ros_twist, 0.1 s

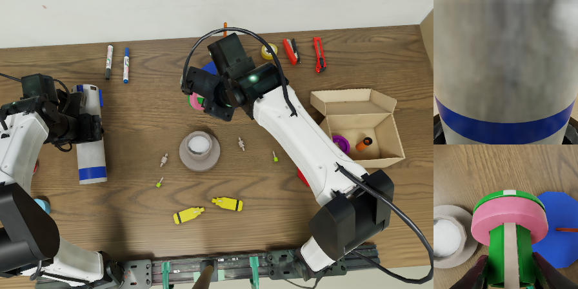R 398 -27 217, 37 38 -85, 90 -36 23, 30. L 371 312 110, 25 -8 -97, 5 -99 9, 69. Camera 54 -25 835, 34 -2 -94, -7 -100 0

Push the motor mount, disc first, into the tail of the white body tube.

right_twist: {linear: {x: 0.006, y: 0.003, z: 0.001}, angular: {x: -0.01, y: -0.02, z: 0.00}}
right_gripper: {position: 0.000}
left_twist: {linear: {x: -0.002, y: -0.031, z: 0.044}, angular: {x: 0.01, y: -0.22, z: -0.20}}
left_gripper: {position: 0.028}
